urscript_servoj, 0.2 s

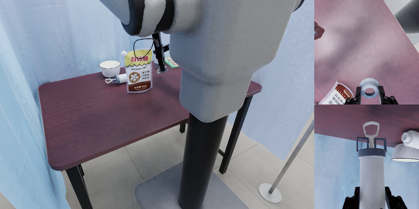R joints 104 35 -138 -128 -80 19 63, 449 -74 161, 86 24 -45, -31 95 -10, 43. L joints -130 26 126 -125 -61 29 -42, 247 28 172, -10 -20 -98, -83 56 -3, 30. Camera -365 418 483, 71 -42 -57, -51 -86 1
servoj([1.8079, 0.6148, -2.4027, -2.2271, -1.4033, 0.3323, 1.1079]) # right
rq_move(99) # right
servoj([-2.2646, 0.4617, 2.2066, -2.1753, -1.0623, 0.5056, -0.7369]) # left
rq_move(146) # left

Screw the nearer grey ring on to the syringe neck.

rq_move(147) # right
servoj([-2.2811, 0.4737, 2.1355, -2.0287, -1.0686, 0.5304, -0.8733]) # left
rq_move(189) # left
